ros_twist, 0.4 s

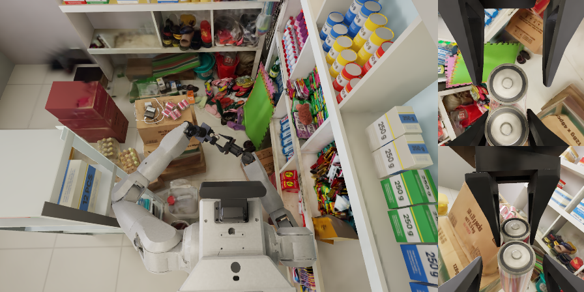R 577 20 151, 59 81 -4, 71 -50 50, 56. L 603 57 157, 22 -56 -80, -70 49 -53, 34. Camera 16 44 1358, 39 -2 -92, -3 -100 1

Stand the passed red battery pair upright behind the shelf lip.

right_twist: {linear: {x: 0.009, y: 0.009, z: -0.001}, angular: {x: -0.01, y: 0.02, z: 0.01}}
right_gripper: {position: 0.020}
left_twist: {linear: {x: 0.000, y: 0.001, z: -0.001}, angular: {x: -0.01, y: 0.01, z: 0.00}}
left_gripper: {position: 0.019}
